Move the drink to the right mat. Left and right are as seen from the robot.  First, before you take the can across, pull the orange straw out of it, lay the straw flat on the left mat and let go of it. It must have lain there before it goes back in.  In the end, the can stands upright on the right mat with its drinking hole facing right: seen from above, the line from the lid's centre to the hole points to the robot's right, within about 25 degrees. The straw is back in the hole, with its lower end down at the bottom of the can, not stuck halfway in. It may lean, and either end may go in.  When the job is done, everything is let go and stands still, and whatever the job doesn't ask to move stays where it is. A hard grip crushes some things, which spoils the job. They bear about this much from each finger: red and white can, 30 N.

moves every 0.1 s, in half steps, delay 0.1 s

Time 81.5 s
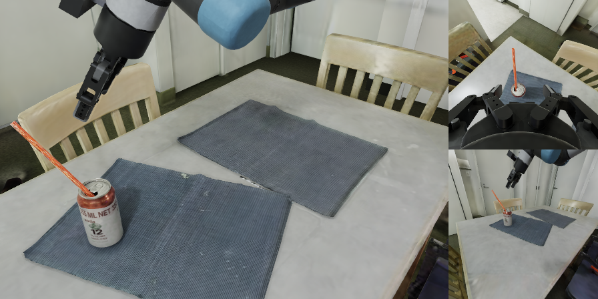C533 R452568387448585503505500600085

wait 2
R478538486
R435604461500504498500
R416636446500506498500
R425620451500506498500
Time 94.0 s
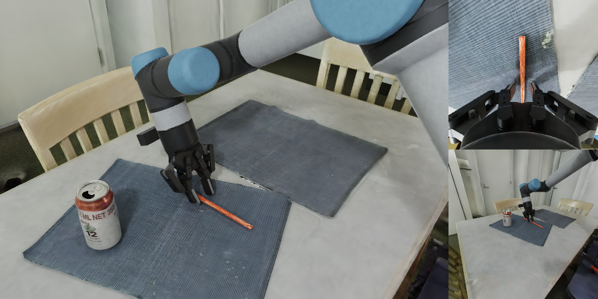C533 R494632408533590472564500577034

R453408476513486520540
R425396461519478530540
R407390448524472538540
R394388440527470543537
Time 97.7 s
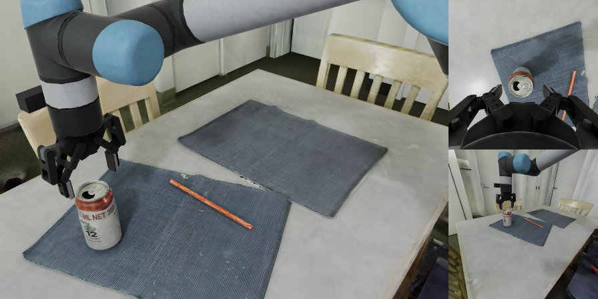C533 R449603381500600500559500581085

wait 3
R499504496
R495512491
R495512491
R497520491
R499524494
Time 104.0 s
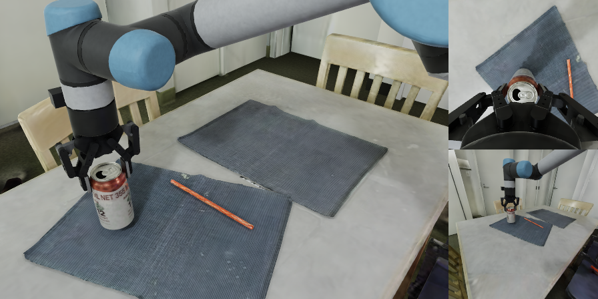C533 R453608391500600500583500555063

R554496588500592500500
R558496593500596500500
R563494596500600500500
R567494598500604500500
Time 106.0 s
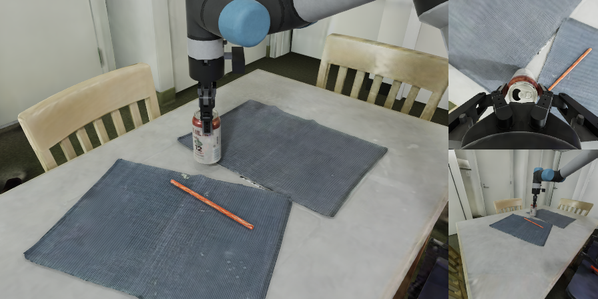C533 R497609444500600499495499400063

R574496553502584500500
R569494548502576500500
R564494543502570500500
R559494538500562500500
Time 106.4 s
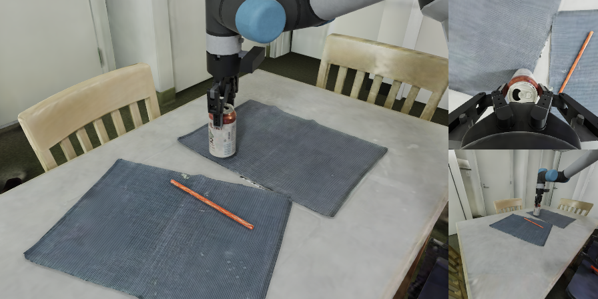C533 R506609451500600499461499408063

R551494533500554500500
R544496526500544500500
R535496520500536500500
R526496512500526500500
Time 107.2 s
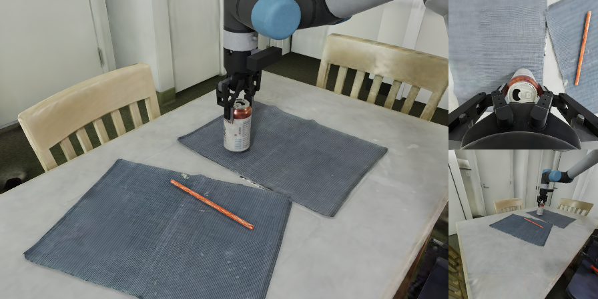C533 R514609456500600499435499424063

R504494501
R504494501
R502496500
hold
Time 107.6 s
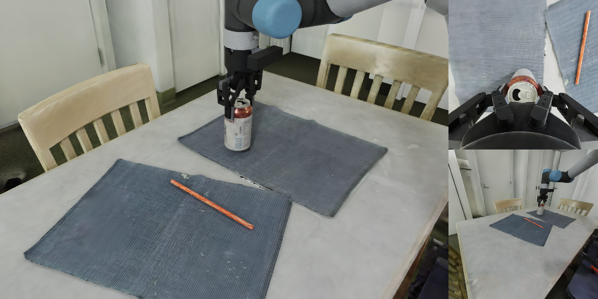C533 R514608456500600499434499425063

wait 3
R500512498
R500524498
R500524500
R500524500
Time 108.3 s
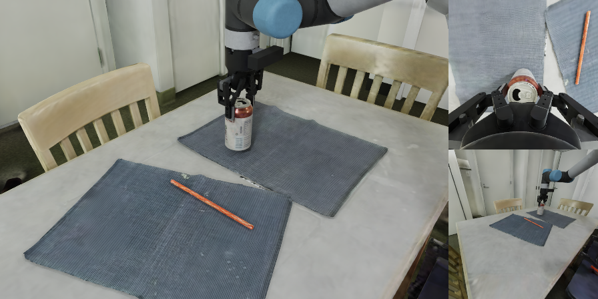C533 R514609456500600499434499425063

R500520500500500500522
R500516500500500500522
R500512500500500500522
R500510500500500500522
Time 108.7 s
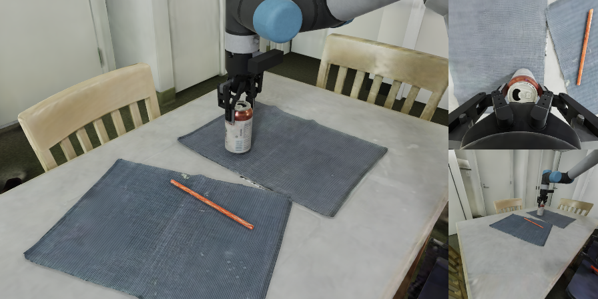C533 R514610456500600500434499425070

R500496500500500500509
R500484500
R498462500
R498440500
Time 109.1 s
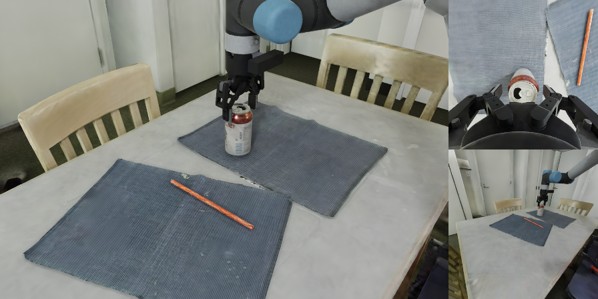C533 R515610456500600500434499425085

R485422479500500500466
R474412459500500500466
R462410435500500500466
R451410415
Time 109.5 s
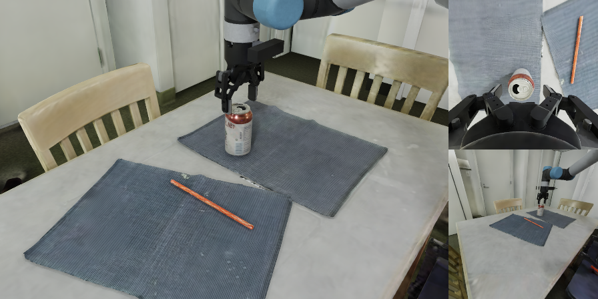C533 R514603454500600499434499425077

R459432430502498500481
R470452448502498500495
R481472468
R490484484
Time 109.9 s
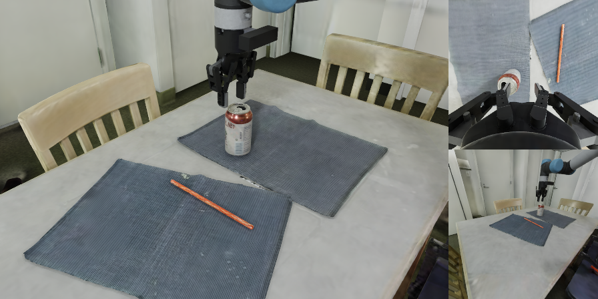C533 R509595446500600499434499425051

R493492491
R497494495
R498496498
R498498498
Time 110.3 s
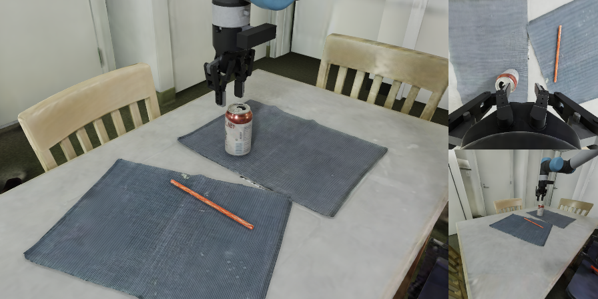C533 R508593444500600500434500425051

hold
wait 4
R474546463489500492500
R419642373470500473500
R421640376472500473500
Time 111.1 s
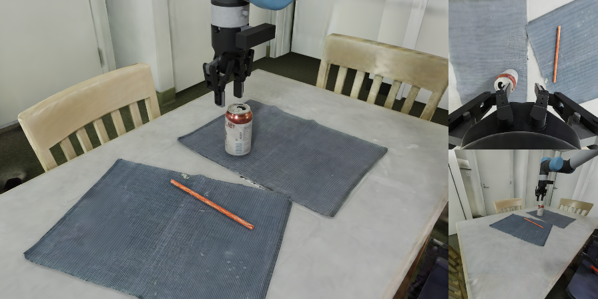C533 R507595443501600498434499425051

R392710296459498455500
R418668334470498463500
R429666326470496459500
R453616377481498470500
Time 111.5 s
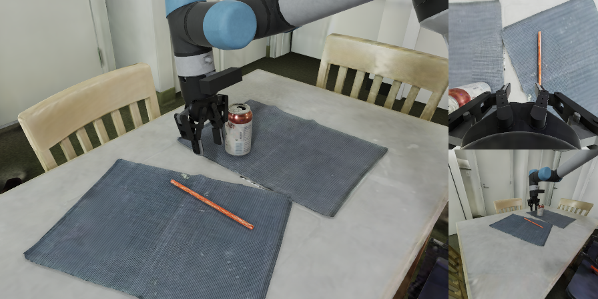C533 R496615423515597484434498425051

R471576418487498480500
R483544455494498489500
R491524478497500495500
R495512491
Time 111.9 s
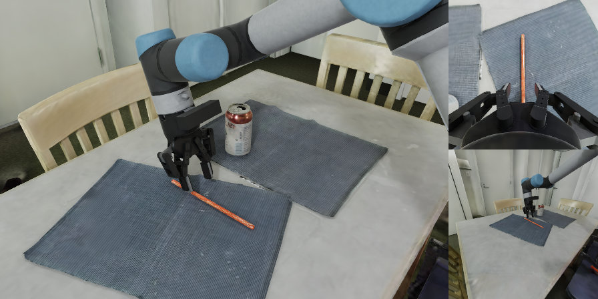C533 R492626411525594478435500424051

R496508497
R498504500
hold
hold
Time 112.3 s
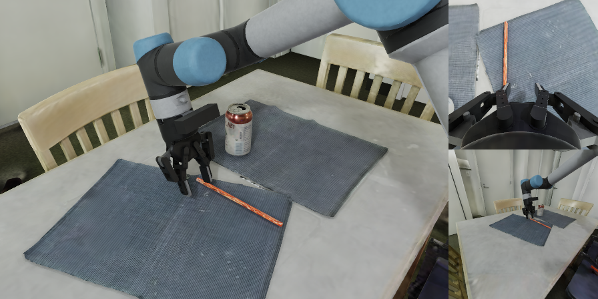C533 R491627410526594477435500424051

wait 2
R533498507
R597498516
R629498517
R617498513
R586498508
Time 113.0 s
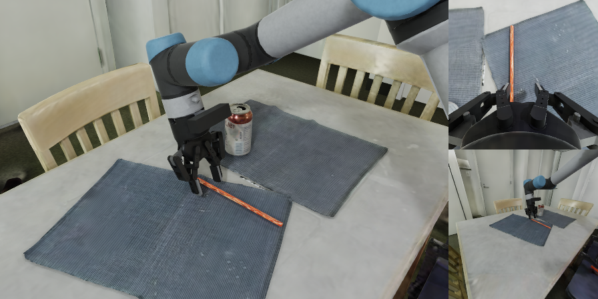C533 R499628411526594477435499424051

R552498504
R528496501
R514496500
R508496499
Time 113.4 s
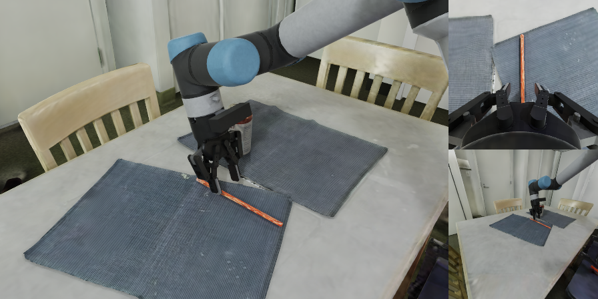C533 R507628412526594477435499424051

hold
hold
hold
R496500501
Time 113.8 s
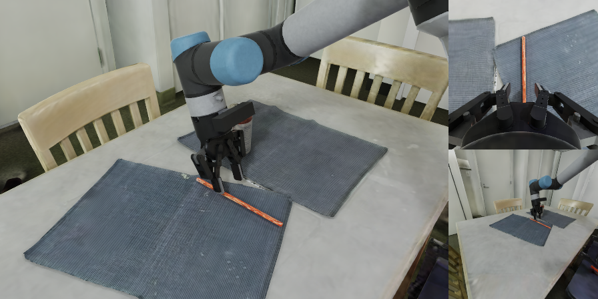C533 R508627412526594477435500424051

R496500499
R496500499
R496502499
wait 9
R500508500500500500479
R500518500500498500479
R500528500500498500479
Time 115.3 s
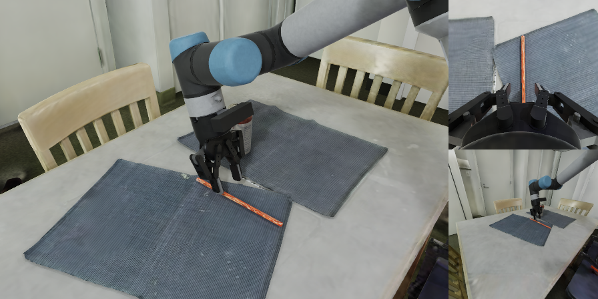C533 R508628412526594477435500424051

R500534500
R500532498500498498493
R502526498
R502518498
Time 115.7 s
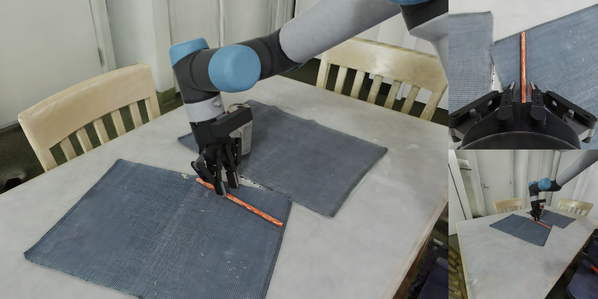C533 R507631412526594478435500424030

R502512498
R503508496500500500470
R503506496500500500470
R503504496500500500470
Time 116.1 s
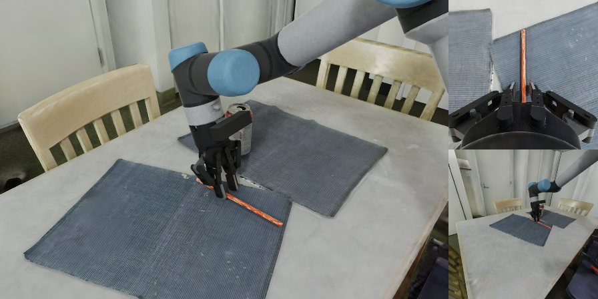C533 R507632412526594478435500424030

R502504498
R502502498500500500484
R502500498500500500493
R502500498500500500493
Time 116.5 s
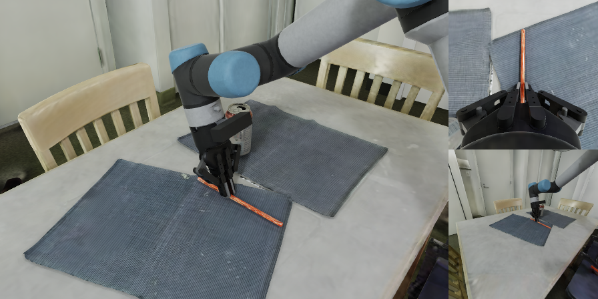C533 R507633412526594478435500424008

R502500498498500500493
R500478500502500502493
R500456500503500505493
R500426502514500516493
R498402502524500528493
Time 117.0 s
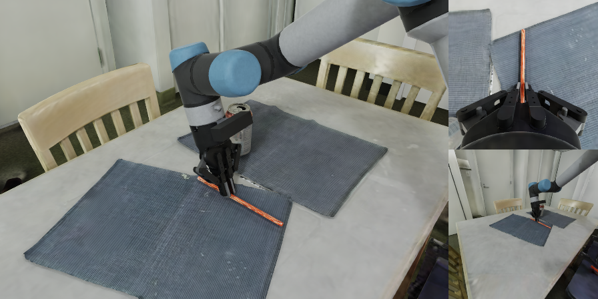C533 R507631412525594479435500424008

R497384506532500540493
R497374506539500547493
R500372514543500550493
R501372518542500552493
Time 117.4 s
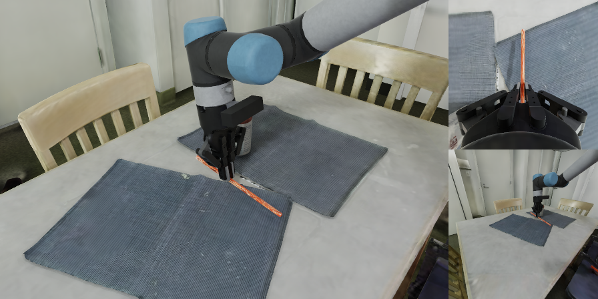C533 R507619412512599490435500424008

R505374531544500552493
R507378542544500552493
R511382557544500552493
R515386567544500552493
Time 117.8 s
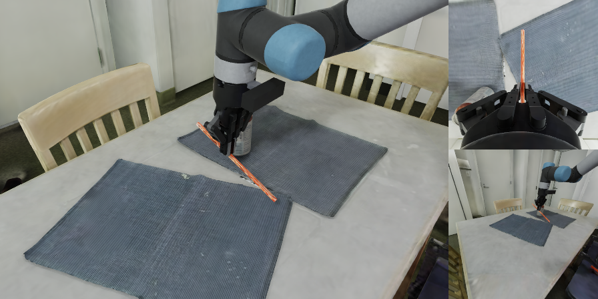C533 R507605415490599508435499424008

R518388576545500550493
R519390580545500550493
R523392585545500550492
R522394587545498550492
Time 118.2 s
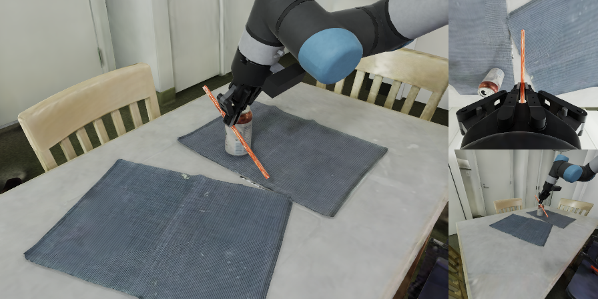C533 R508594422472593523435499424008

R524398589544498552492
R526402591544498552492
R527404596544500552492
R528408598545500550492
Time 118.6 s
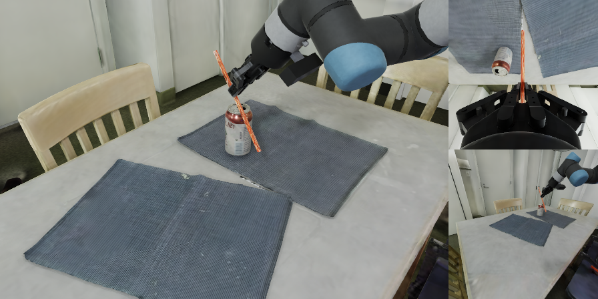C533 R511581434451577540436499423008

R528412600545500550492
R530418602545500550492
R532420603545500550492
R531424604543500550492
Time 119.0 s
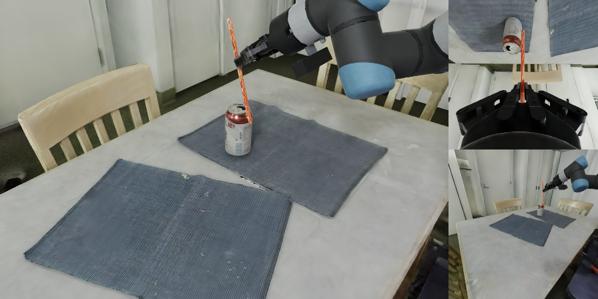C533 R514570446437557553436500423008

R525442579532500538492
R519458556522500526492
R513474533514500514492
R507484517507500507492
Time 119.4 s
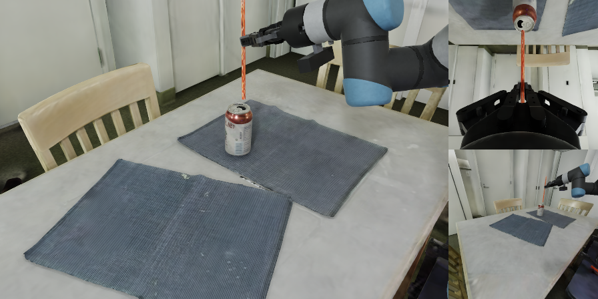C533 R517564456429537559436500423008

R504490511
R503492509
R501494506
R501496504
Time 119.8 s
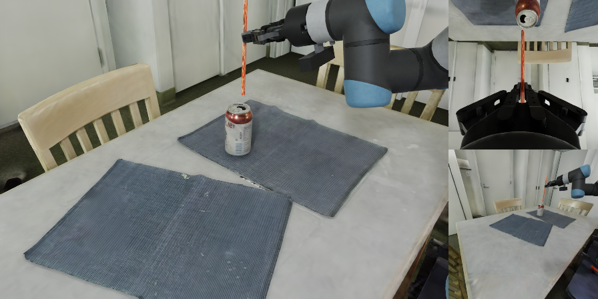C533 R517562457428535560436500423008

hold
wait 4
R498512498
R496524497
R496536497
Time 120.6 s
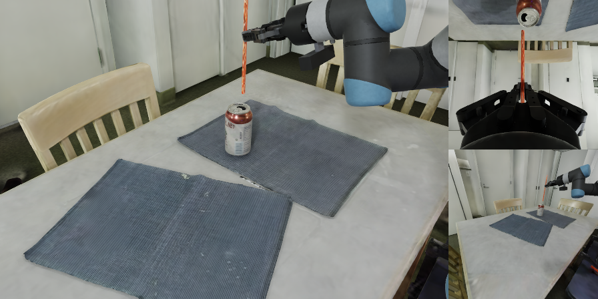C533 R518562458428534560436500423008

R494544497
R494546497
R496548497
R496548497
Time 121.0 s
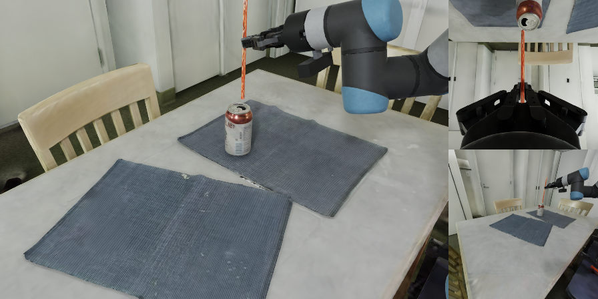C533 R517566458428534560436500423008

R497548495
R499550496
R499552496
R499554496
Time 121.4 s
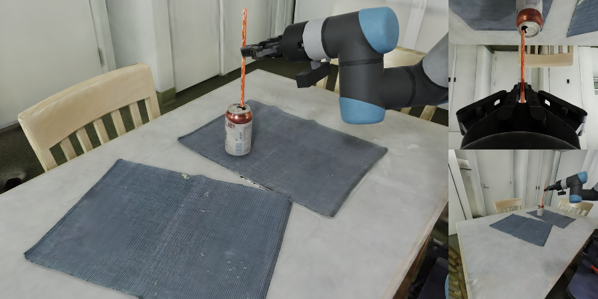C533 R517571458428534560436500423008

R499554496
R499556496
R499550496
R499550496
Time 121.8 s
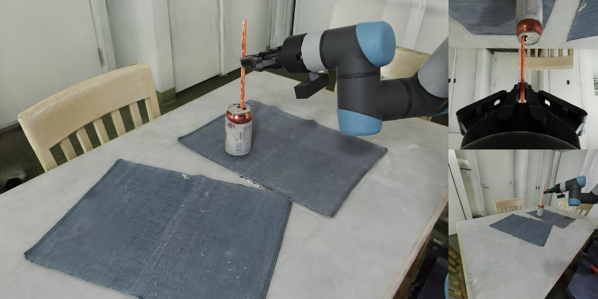C533 R517577458428534560436500423008

R499550496
R499552496
R499554496
R499554496
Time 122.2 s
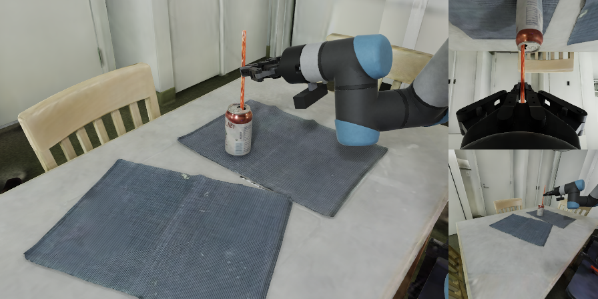C533 R517583458428534560436500423008

R499548496
R499548494
R499550494
R499552494
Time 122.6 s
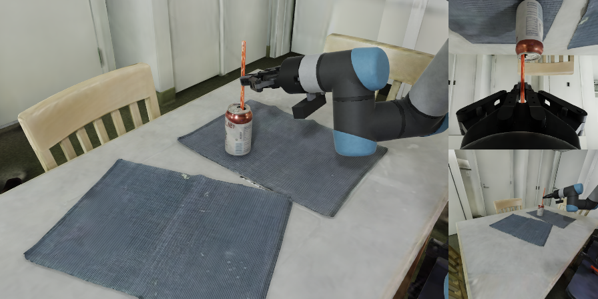C533 R517588458428534560436500423008

R499554496
R499554496
R499548496
R498538498
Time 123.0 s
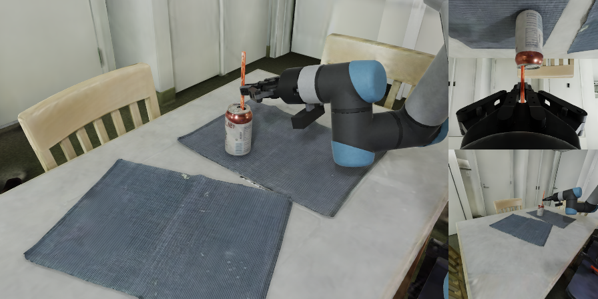C533 R517594458428534560436500423008

R498528498
R498518498500500500539
R498512498500500500539
R498506498500500500539
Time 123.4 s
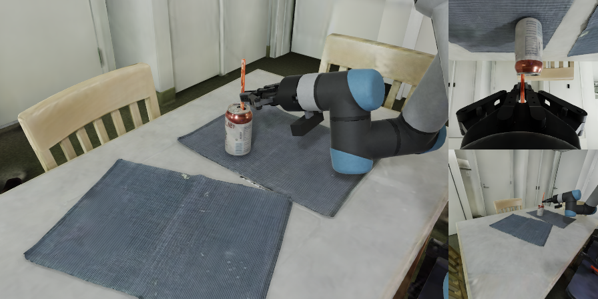C533 R517598458428535560436500423008

R498504498500500500539
R503494492500500500540
R510486487500500500540
R527466474500500500538
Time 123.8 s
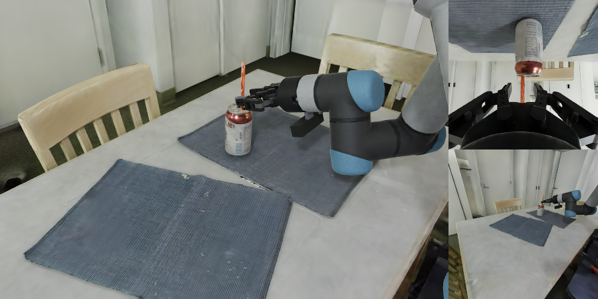C533 R517598458428535560436500423047

R540446464500500500538
R547436459500500500527
R552432456500500500513
R545442463
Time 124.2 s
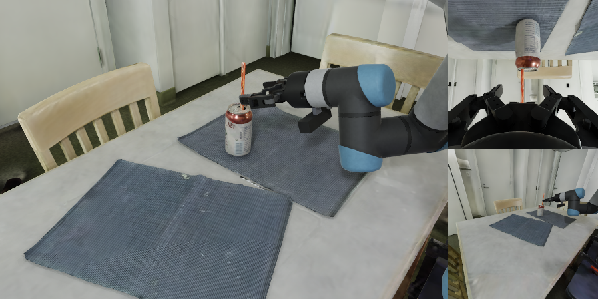C533 R521593454428535560436500423084

R538452468
R526468478
R516480486
R510488491
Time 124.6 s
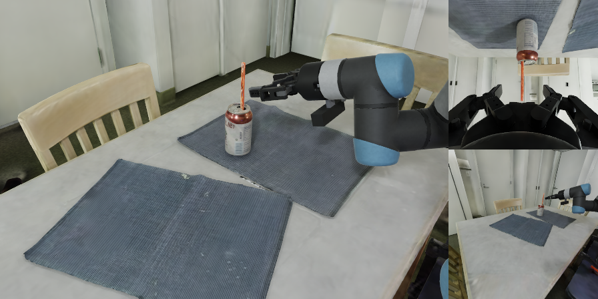C533 R525588451428535560436500423085

R505492495
R503496496
R503496496
hold
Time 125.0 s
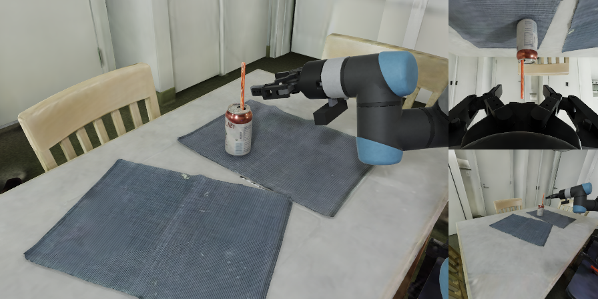C533 R526587450428535560436500423085

hold
hold
hold
hold
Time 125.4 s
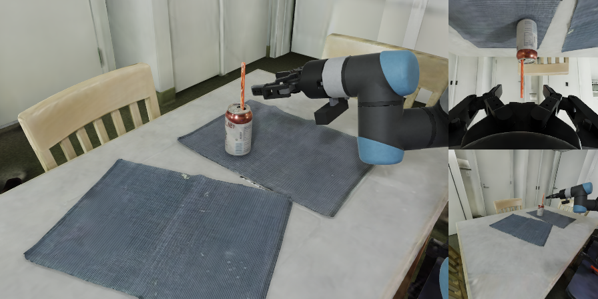C533 R526586450428535560436500423085

hold
hold
hold
hold
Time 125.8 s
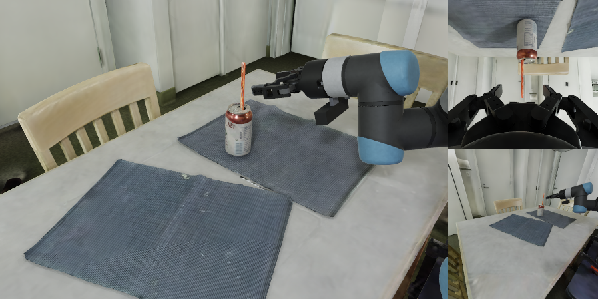C533 R526586450428535560436500423085

hold
hold
hold
hold
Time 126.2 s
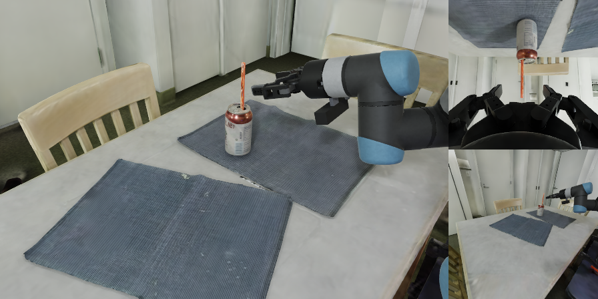C533 R526586450428535560436500423085

hold
hold
hold
hold
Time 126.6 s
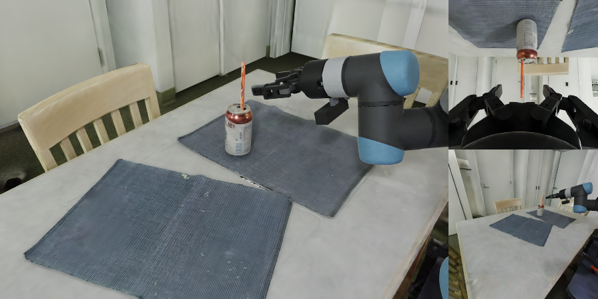C533 R526586450428535560436500423085

done
